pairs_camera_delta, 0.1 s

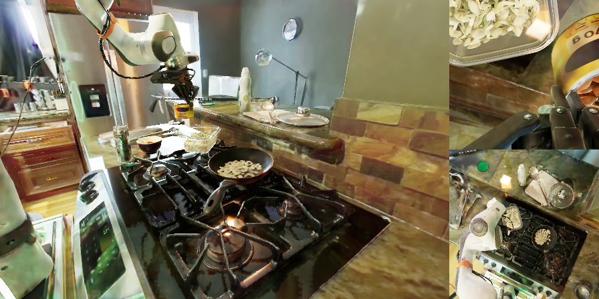R -147 -196 947, 21 72 66, -88 -16 45, 5. Camera 373, -1 -94 -35

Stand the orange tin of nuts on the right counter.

position x=+32 y=+14 z=-26 rotation rx=-0.3 ry=+2.8 rz=+0.5 grip=-5
